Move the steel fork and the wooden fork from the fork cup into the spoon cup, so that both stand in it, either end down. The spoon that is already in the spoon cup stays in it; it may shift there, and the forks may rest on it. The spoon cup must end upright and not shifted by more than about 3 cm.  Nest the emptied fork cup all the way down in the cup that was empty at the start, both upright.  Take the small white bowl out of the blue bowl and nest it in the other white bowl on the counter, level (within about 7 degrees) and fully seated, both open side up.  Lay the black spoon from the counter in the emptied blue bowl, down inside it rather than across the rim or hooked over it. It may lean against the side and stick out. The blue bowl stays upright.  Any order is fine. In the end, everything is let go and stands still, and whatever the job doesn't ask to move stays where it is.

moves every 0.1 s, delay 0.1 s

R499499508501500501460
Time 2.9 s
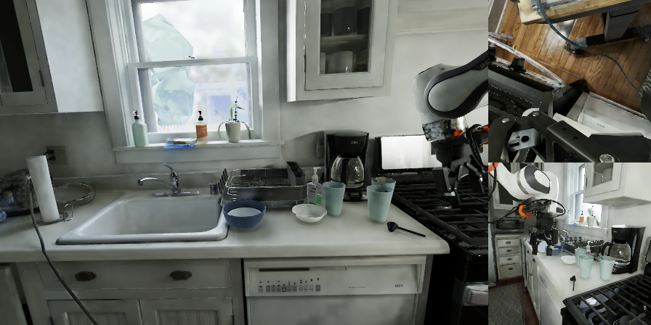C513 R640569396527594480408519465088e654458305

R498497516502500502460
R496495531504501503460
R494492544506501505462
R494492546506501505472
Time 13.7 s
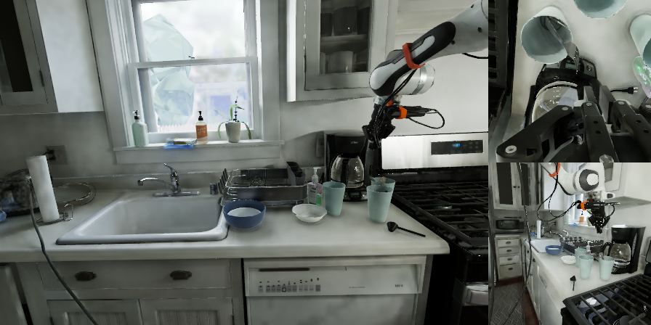C513 R624549490494596529402500481020e642465355

R508535504501517501518
R508541505501517501509
R506532504501513500500
R503530505501508499500
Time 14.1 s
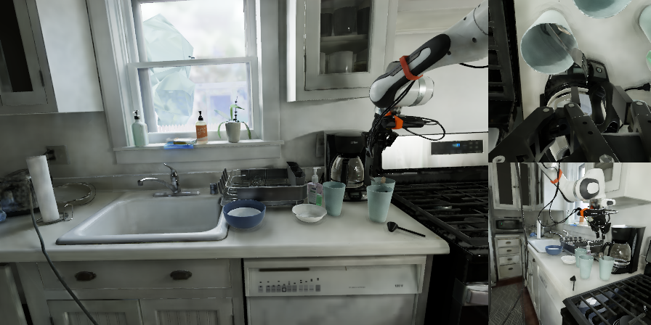C513 R626558492496595530400497494038e641466357

R501526506500505499500
R501523506500504499500
R500521506500503499500
R500518506500503499500
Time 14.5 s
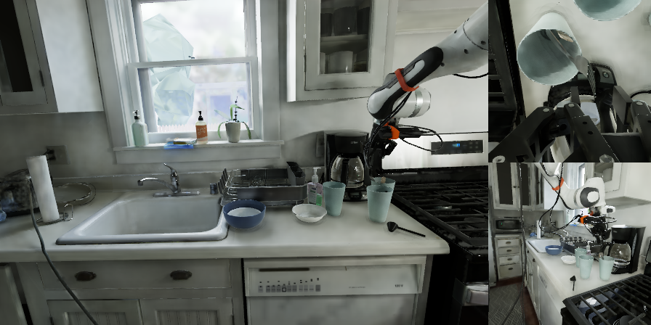C513 R627567493497595531400498497038e640468361

R500515506500503499500
R500510504
R500508505
R500507505
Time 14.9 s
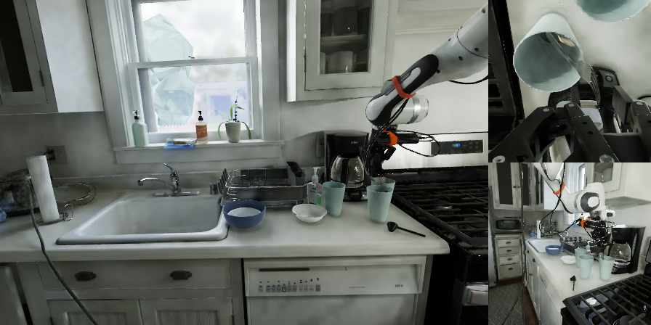C513 R627571494497595530400498498038e639470363

R500508505
R500509506
R499509506
R499506505
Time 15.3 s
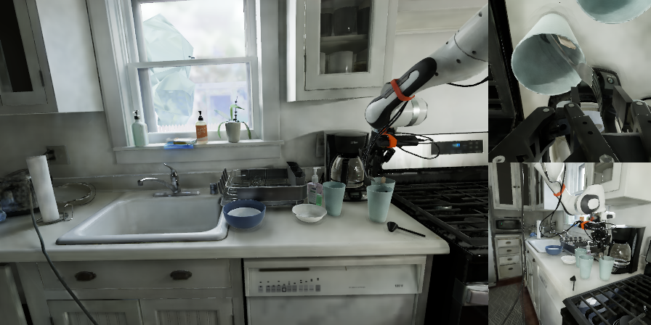C513 R627573495498595530400498498038e639471364

R499503505
R499501504
R499500504
R499499504
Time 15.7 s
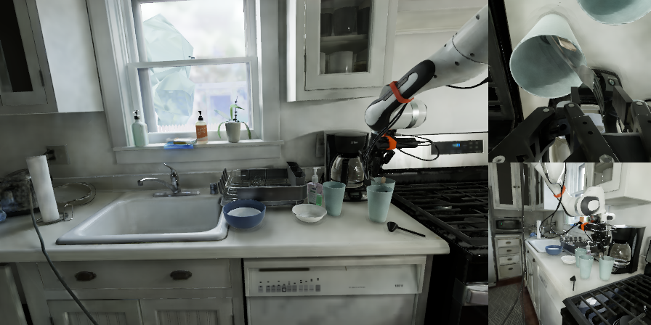C513 R627574495498595530400498498038e639471365

R499499504
R499500503
R500501502
hold
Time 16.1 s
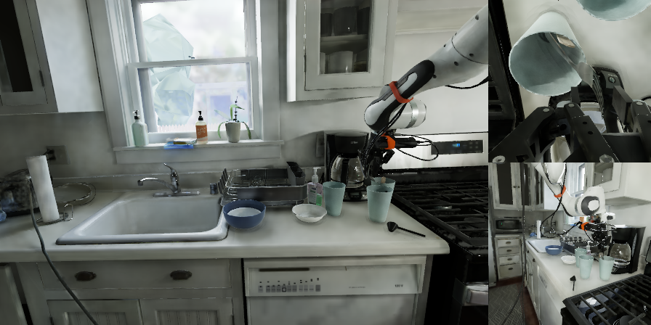C513 R627574496498595531400498500038e639471366

hold
hold
hold
hold
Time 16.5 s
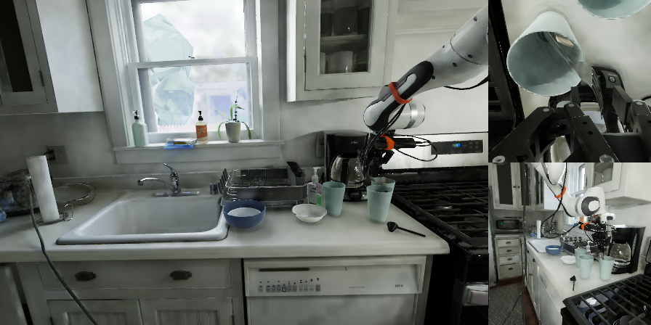C513 R626574496498595531400498500038e639472366

hold
hold
hold
hold
R500499498500500500462
